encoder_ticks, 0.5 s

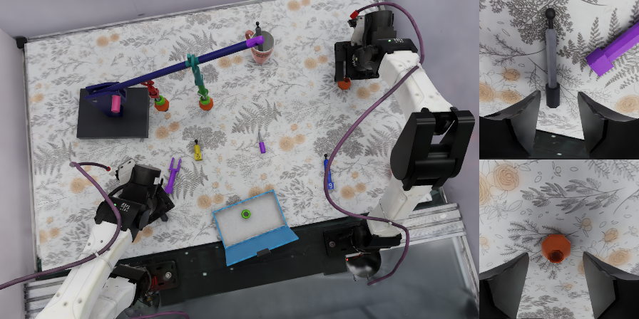R joints -8 121 92 -38 -2 -3, 459 -370 41, 40 -3 -92, -9 -100 0, 63. L joints -25 73 39 -47 -9 -48, 180 222 35, 23 7 -97, 41 -91 3, 44. Camera 116 9 883, 18 -3 -98, -18 -98 0
1953,3427,3098,1615,2029,2018,63,1759,2874,2494,1515,1947,1496,44

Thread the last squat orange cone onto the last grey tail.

1951,3435,3054,1656,2028,2017,64,1758,2887,2455,1545,1952,1501,44
